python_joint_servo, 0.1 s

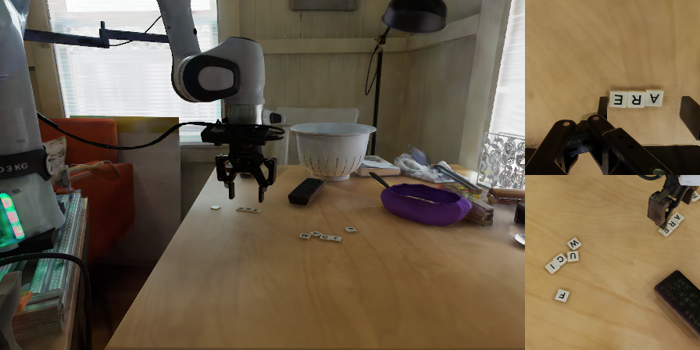R joints 8 18 -5 -148 5 166 -50, 435 21 34, 0 1 -100, -75 66 1, 69. Camera 165 -665 291, 40 88 -26, 91 -42 -1
arm.servo_j([0.141, 0.316, -0.084, -2.585, 0.084, 2.904, -0.865])
arm.gripper.move(0.069)

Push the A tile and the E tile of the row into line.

arm.servo_j([0.133, 0.366, -0.074, -2.557, 0.091, 2.925, -0.870])
arm.gripper.move(0.070)
